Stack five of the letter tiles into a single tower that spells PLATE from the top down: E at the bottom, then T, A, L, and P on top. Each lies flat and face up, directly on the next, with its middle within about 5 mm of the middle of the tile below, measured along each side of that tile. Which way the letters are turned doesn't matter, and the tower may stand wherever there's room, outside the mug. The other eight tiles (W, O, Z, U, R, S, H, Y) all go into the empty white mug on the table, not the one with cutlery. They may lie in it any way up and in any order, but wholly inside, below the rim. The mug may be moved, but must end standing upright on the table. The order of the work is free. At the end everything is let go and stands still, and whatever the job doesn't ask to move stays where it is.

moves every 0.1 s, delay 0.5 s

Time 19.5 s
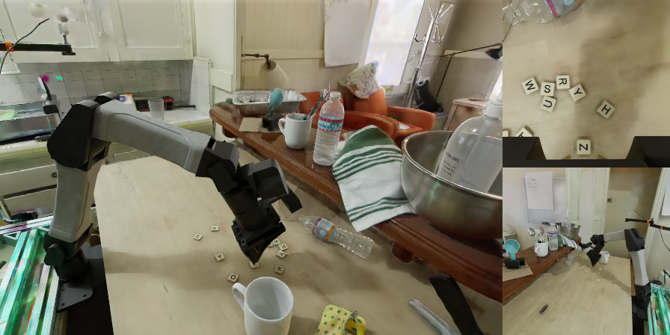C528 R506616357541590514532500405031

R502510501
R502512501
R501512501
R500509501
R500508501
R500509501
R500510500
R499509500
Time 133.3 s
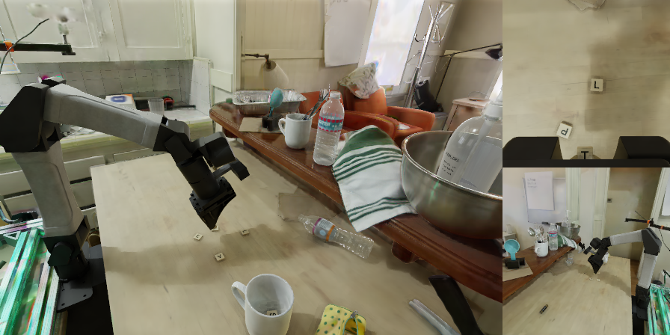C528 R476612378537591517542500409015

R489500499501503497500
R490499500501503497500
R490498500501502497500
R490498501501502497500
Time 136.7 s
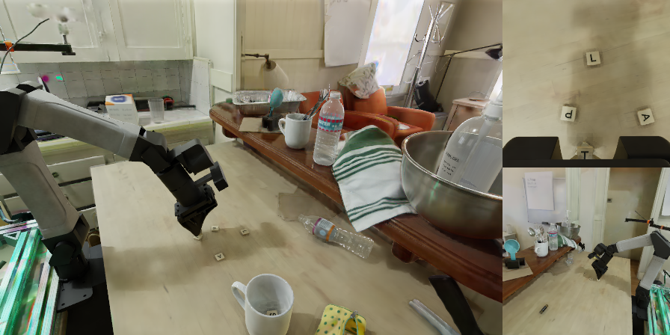C528 R469619379543589512528499404015

hold
hold
R501500500500500500520
R501499500500500500520
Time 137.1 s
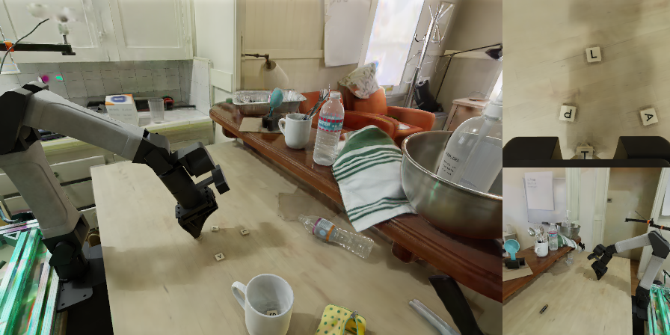C528 R469620379542590511527499404015

R501499500500500500513
hold
hold
hold
hold
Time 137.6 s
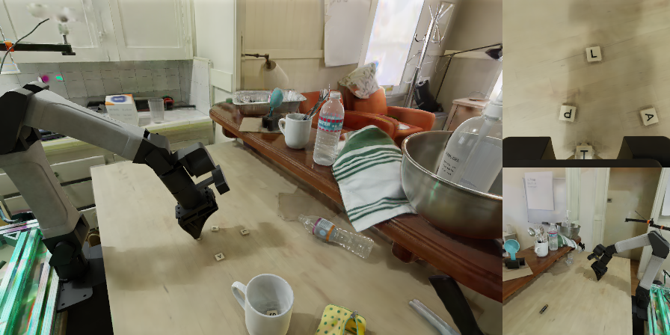C528 R469620379541590511528499404037

hold
R503486501501500495500
R505474501503500490500
R510464496502499491500
R514456491502499492500
R521465481500492496500
R524476472498486499500
R525493469498481501500
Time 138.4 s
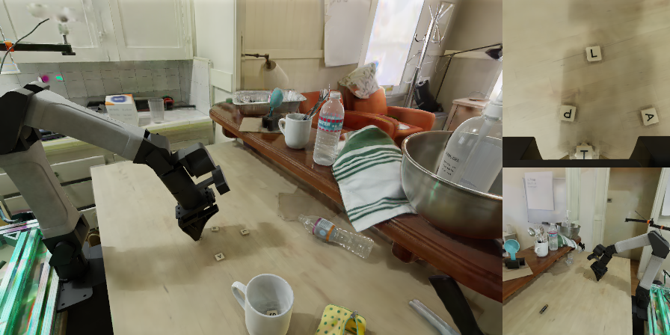C528 R469618379543590511527499404034

R522505474498479502500
R518507479499480502500
R515504486500483501500
R513504490501487499500
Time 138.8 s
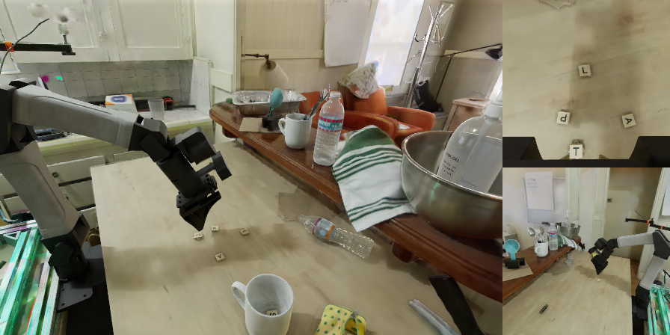C528 R474608374546588512530498405034

R510506493501491499500
R508507494501494500500
R508506494501496499500
R509504494502498498500
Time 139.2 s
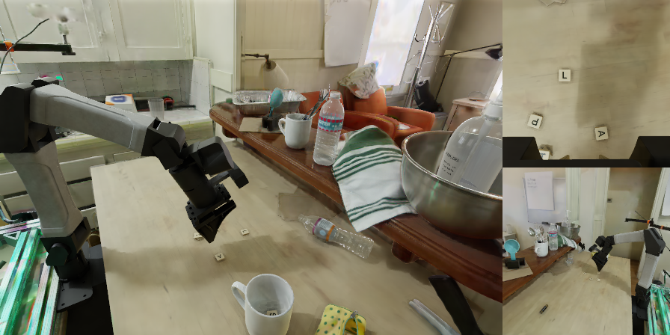C528 R481611366539590516544497410034

R509504494502498498500
R507505494
R507506495
R506503496
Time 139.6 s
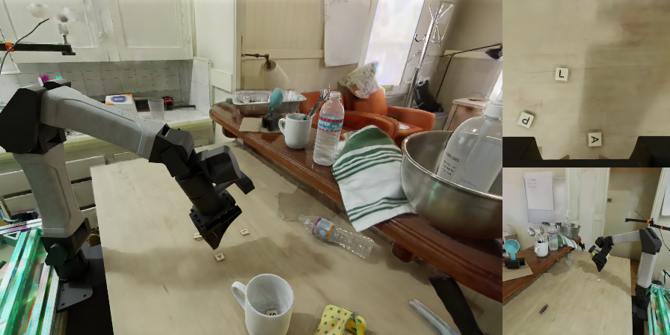C528 R482614364536591519550498413034

R504501497
R503500498
R503500498
R503500497
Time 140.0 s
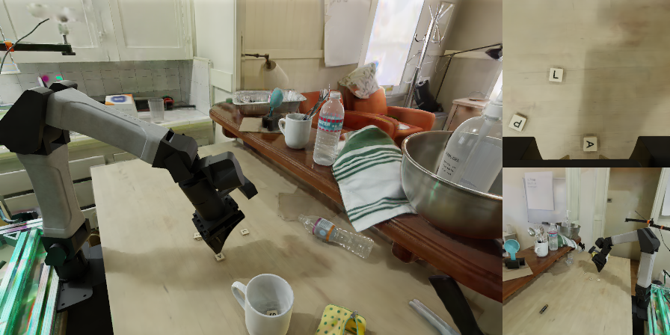C528 R484615363537591519550498414034

R503500497
R502500498
hold
hold
hold
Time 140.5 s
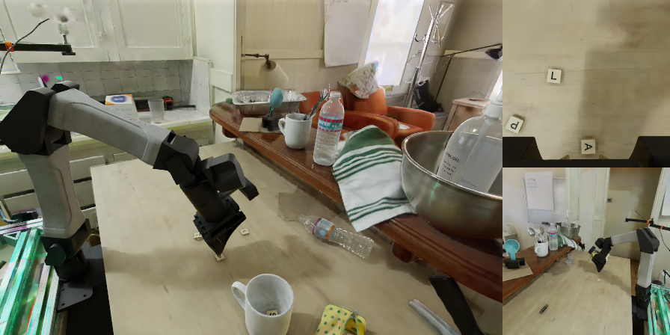C528 R485616363537591520551498414034

hold
hold
R501505499
R502509499
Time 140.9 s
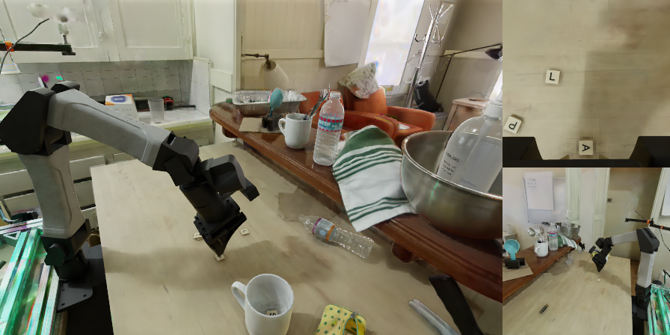C528 R485616362537590521551499414034

R501512499
R497514500
R494512500500500503500
R492513500500500504500
R492515500500500504500
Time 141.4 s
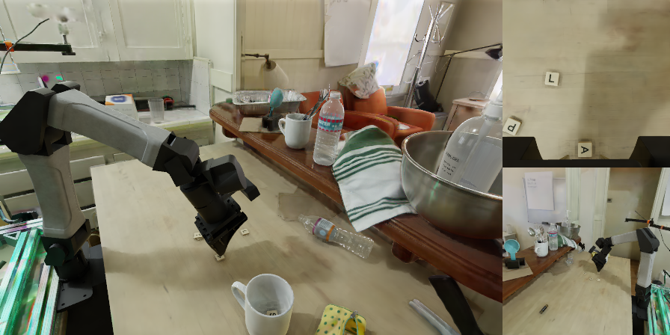C528 R487616362539589521551498414034

R492517500500500504500
R491515500500500504500
R491512500500500503500
R492509500
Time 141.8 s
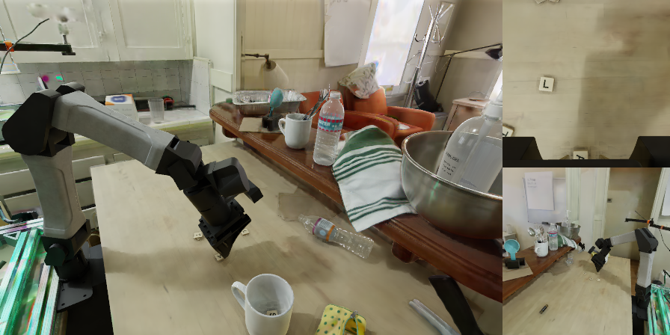C528 R488617362540589521551498414034

R491508500500500503500
R491507500500500503500
R492507500500500503500
R493506500
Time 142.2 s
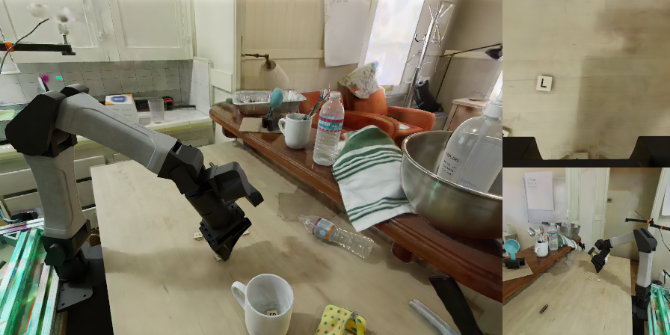C528 R488620362539589521551498414034

R496503500
R497502500
hold
hold
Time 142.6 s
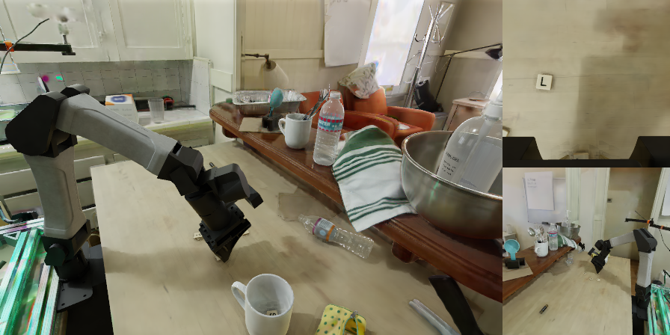C528 R487621362538590521551498414034

R499500500500500500476
R499500500499500500476
R499499499499500500488
R500499499499500500495
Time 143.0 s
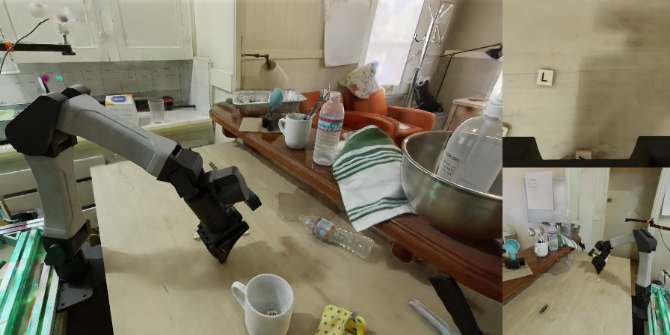C528 R486622362537590521552499414034

R500499499499500500495
R500499499499500500495
R508482499499500493505
R516465499499500487500
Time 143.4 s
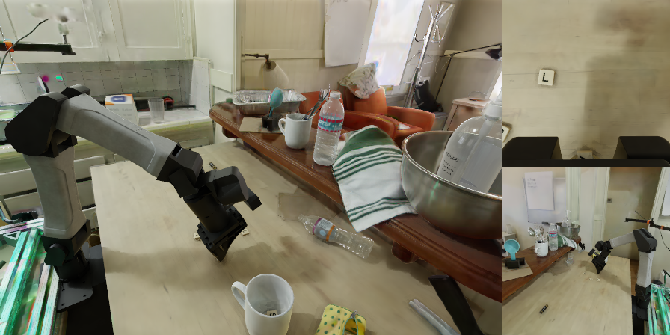C528 R486622362537590522552499414015

R512451503499502487500
R508438508499503488500
R496445514500508492500
R486458520501513495500
R481472520502513499500
R477486522502516500500
R475496522501517501500
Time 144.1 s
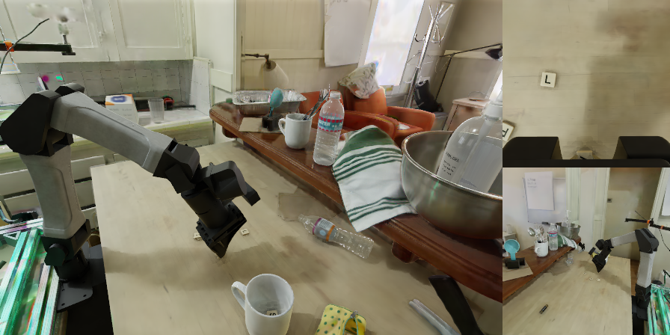C528 R486615362540589522551498414015

R474500523501517501500
R480498519501516500500
R486500513501513499500
R490501510500509498500
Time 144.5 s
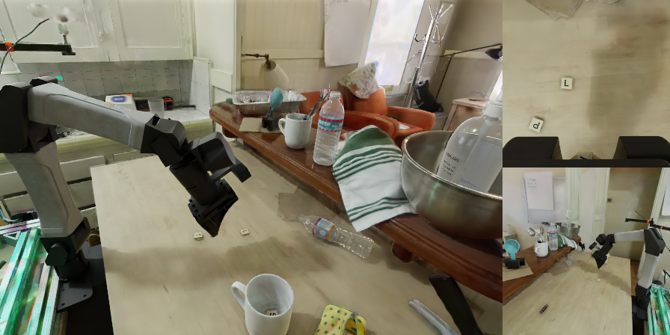C528 R479607369543589518542498409015

R493503508500506498500
R495501507500504498500
R497498506500504497500
R498497506500503496500
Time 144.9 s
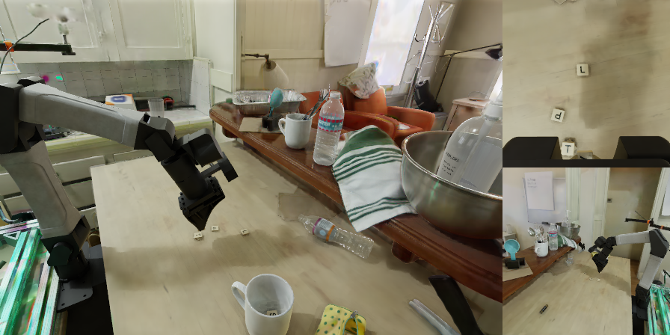C528 R472609375540590514532500405015

R498497507500502496500
R498497507500502497500
R498497506500502497500
R500495505500502496500
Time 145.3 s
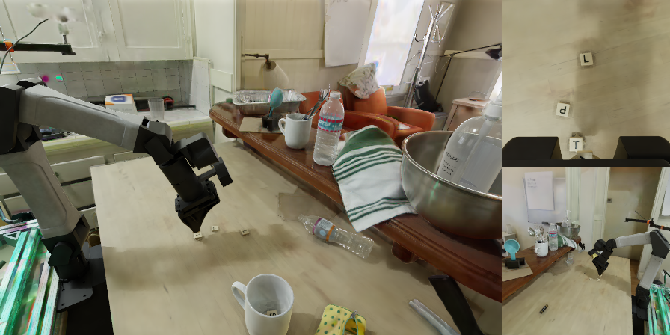C528 R469613376539592512529500404015

R501494504500502496500
R502491503500501496500
R503491503501501496500
R503491503501501496500
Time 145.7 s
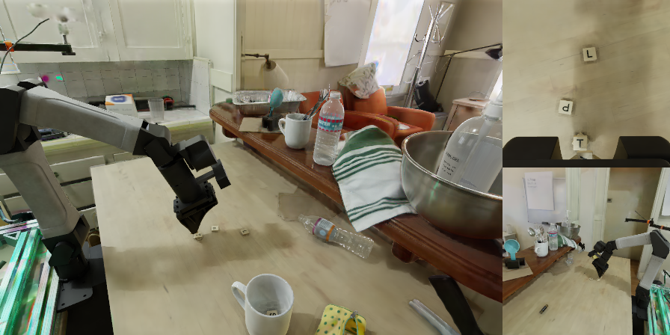C528 R468615377538592511528500404015

R503491503501501496500
R503492503500501496500
R502494502
R502497501
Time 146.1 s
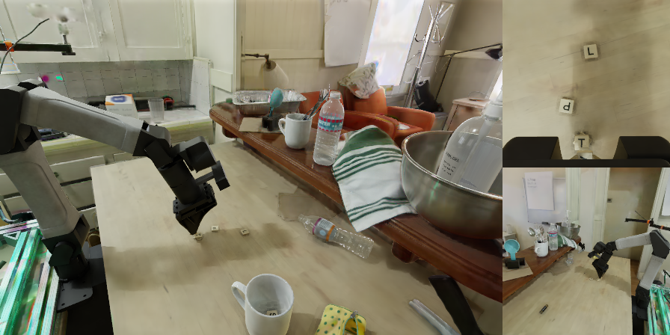C528 R467616377538592511527500404015

R501498500
hold
R501499501
hold
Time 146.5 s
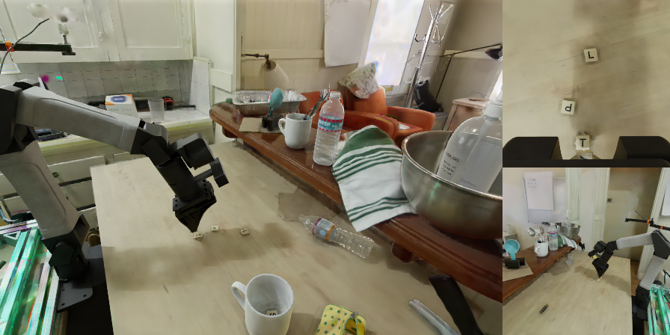C528 R467614378541591511527499404015

hold
hold
hold
R504503501
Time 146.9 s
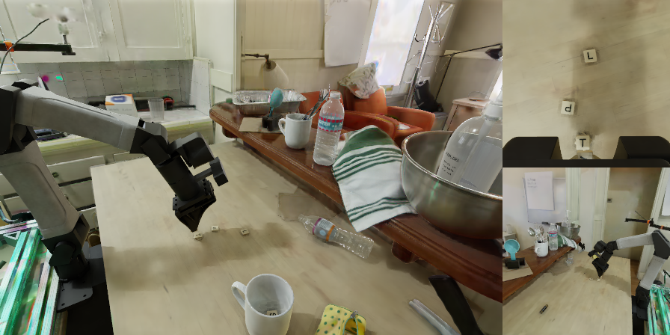C528 R468614378541591510526499404015

R506506502
R505509502
R503512501
R500516500499500504500
R498520500499500505500
R496522499499500505500
R494521498499500506500
R493519498499500506500
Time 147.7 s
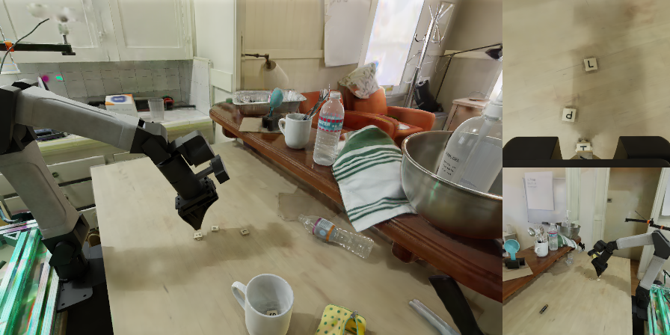C528 R470613379545589511526499404015

R494516498499500506500
R494516498499500506500
R494516498499500506500
R494515498499500506500
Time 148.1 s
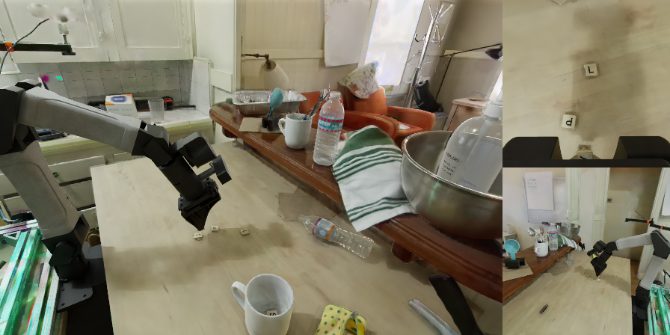C528 R471615379546588512526499404015

R494512499499500505500
R497507499
R498503500
R498502500
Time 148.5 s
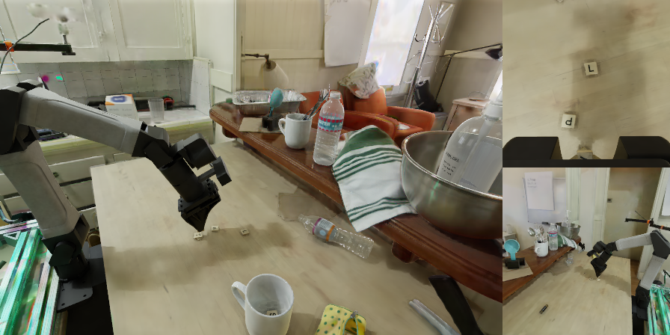C528 R471616379544589511526499404015

R499501500
hold
hold
hold
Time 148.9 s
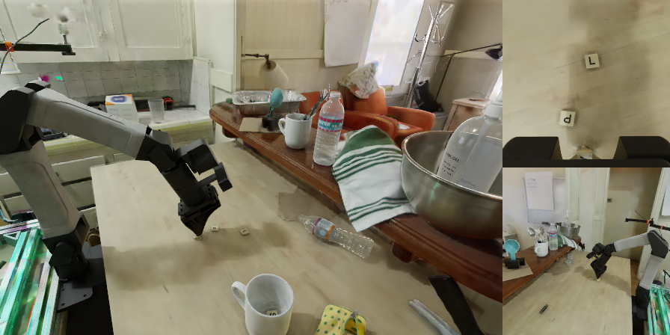C528 R470618379542590510526499404015

hold
R500500500500500500520
R500499500500500500520
R500499500500500500513
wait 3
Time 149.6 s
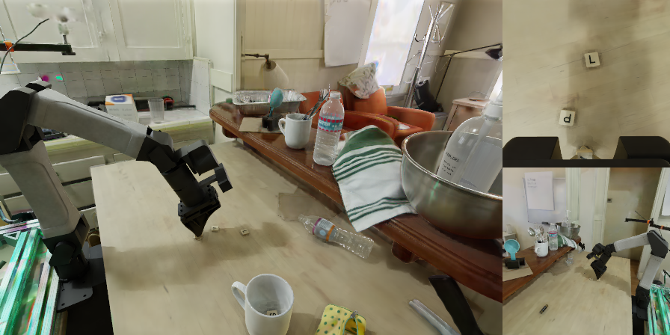C528 R470619379542590510526499404021

hold
R502487500502500494500
R504474501503500490500
R513464501502499490500
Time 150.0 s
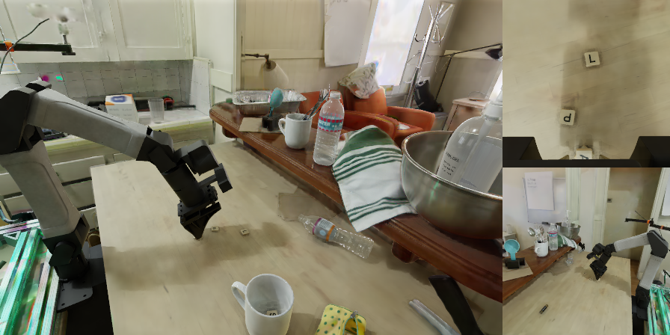C528 R470619379541591510526499404035

R522459501502499493500
R537467504501496496500
R548478507500492498500
R540492505499492501500
R537499505499491501500
R537499506499491500500
R538498506500491499500
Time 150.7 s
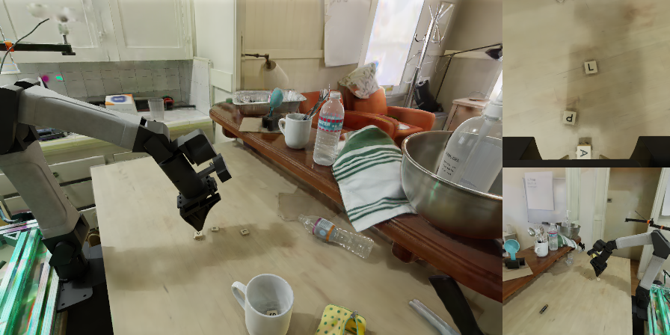C528 R477608380546588512528499404035

R531499504500492499500
R524501502500494498500
R519502501500496498500
R517503501500497498500
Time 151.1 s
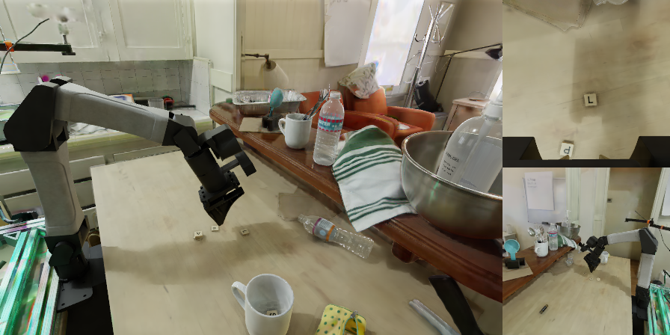C528 R487610383541590514533499406035

R517502501500498497500
R517500501501498497500
R516499500501498497500
R517499500501498497500
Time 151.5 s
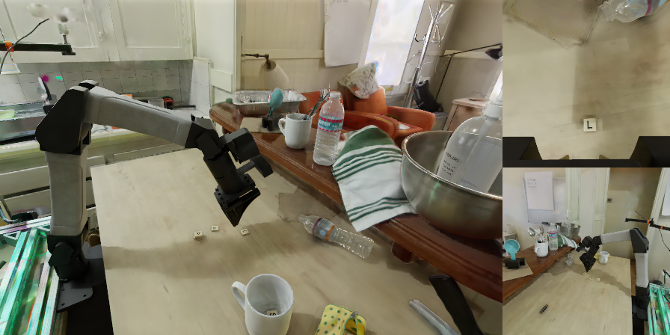C528 R493613384538591515538499408035

R516499500501498497500
R515498500501498496500
R513496500501499496500
R511494500500499496500
